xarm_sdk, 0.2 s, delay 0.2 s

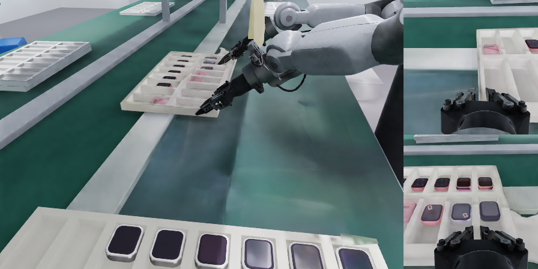R 593 -291 30, 79 1 -61, 1 -100 0, 14. L 580 139 33, 79 0 -61, 1 -100 1, 22. Camera 408 864 425, 19 -82 -54, -98 -22 -1
right.set_servo_cartesian([592.7, -290.5, 30.0, 180.0, -52.4, 0.7])
right.set_gripper_position(134)
left.set_servo_cartesian([579.7, 139.2, 32.7, 179.5, -52.1, 0.8])
left.set_gripper_position(209)

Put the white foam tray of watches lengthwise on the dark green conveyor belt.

right.set_servo_cartesian([593.5, -289.9, 32.6, 180.0, -52.4, 0.6])
right.set_gripper_position(0)
left.set_servo_cartesian([579.0, 137.6, 32.1, 179.1, -52.3, 1.2])
left.set_gripper_position(0)
